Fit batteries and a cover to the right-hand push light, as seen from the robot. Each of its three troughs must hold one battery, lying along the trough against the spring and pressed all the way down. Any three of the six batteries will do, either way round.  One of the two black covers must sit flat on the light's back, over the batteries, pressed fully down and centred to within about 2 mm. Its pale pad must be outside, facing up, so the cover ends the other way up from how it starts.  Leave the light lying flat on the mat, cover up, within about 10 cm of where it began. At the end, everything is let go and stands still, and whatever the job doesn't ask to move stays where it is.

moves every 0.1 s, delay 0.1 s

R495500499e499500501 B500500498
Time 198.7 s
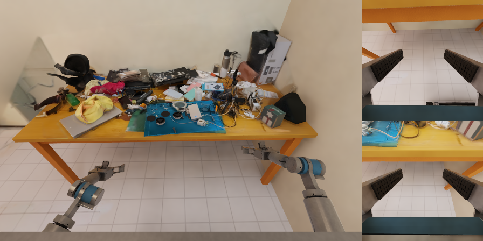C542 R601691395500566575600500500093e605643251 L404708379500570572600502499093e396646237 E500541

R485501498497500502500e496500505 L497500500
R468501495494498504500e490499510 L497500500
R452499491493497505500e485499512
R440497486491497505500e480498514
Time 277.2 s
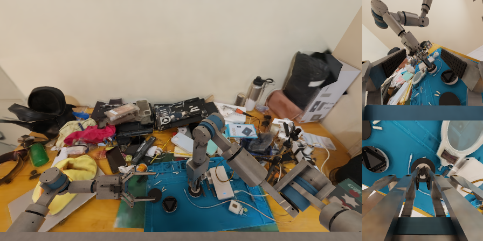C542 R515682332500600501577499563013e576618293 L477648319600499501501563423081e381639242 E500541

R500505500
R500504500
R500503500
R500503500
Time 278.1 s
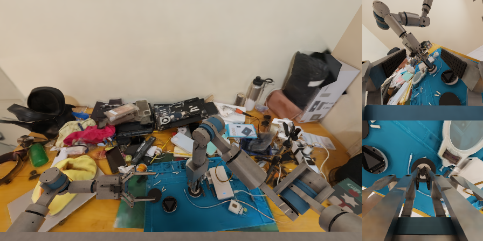C542 R515684332500600501577499563013e575619291 L477648319600499501501563423081e381639242 E500541

R500490500
R500493500
hold
hold
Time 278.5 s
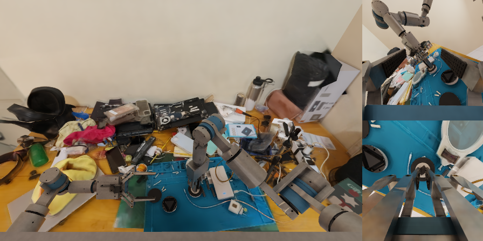C542 R515682332501600501577499564013e575619292 L477648319600499501501563423081e381639242 E500541

hold
R500494500500500500540
R500488500500500500540
R500486501500499500540
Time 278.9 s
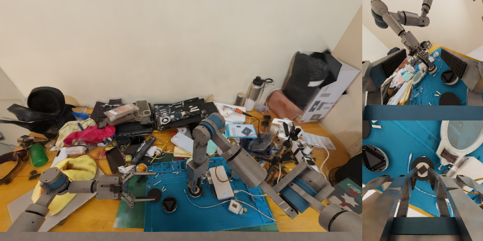C542 R516681332501600501577499564035e575618292 L477648319600499501501563423081e381639242 E500541

R500487501500499500535
R500486500500500500523
R500486500500500500511
R500488500
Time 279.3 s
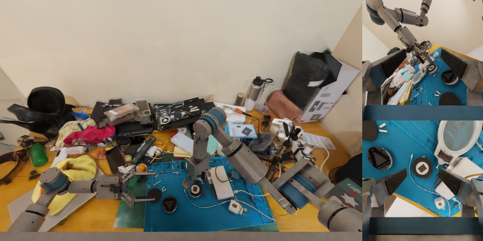C542 R516675332501600500577499564077e574616294 L477648319600499501501563423081e381639242 E500541

R499494500
hold
hold
hold
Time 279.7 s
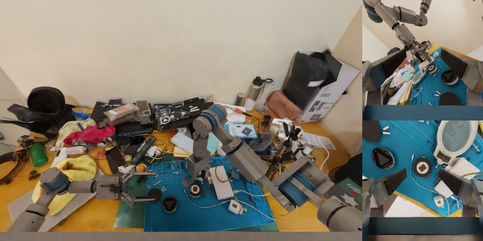C542 R515673332501600501577499564078e574615295 L477648319600499501501563423081e381639242 E500541

hold
hold
hold
hold
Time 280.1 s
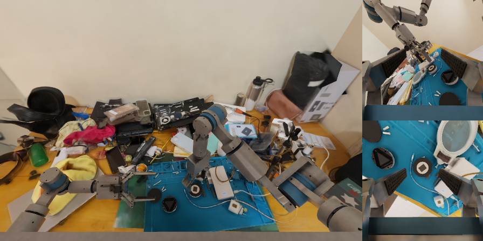C542 R515673332501600501577499564078e574615295 L477648319600499501501563423081e381639242 E500541

hold
hold
hold
hold
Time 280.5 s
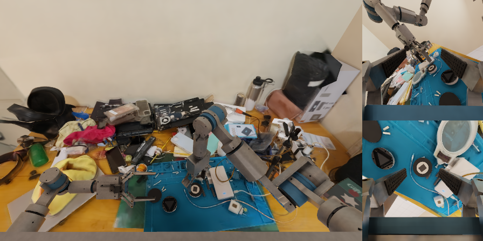C542 R515673332501600501577499564078e574615295 L477648319600499501501563423081e381639242 E500541

hold
hold
hold
hold
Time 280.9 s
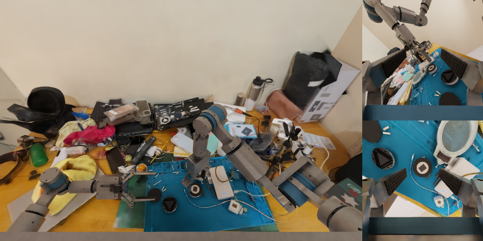C542 R515673332501600501577499564078e574615295 L477648319600499501501563423081e381639242 E500541

done
